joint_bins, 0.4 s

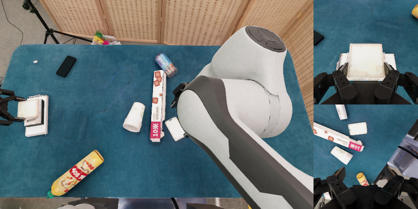R joints 25 -29 -6 -149 17 117 32, 332 -71 293, -13 29 -95, -91 -41 0, 85. L joints 35 26 14 -118 -40 113 106, 403 543 83, 15 -60 -79, -97 -25 0, 73. Camera 154 -5 853, 37 1 -93, 5 -100 1

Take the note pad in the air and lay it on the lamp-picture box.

128 127 128 128 128 127 128 255 128 129 128 128 128 128 128 100
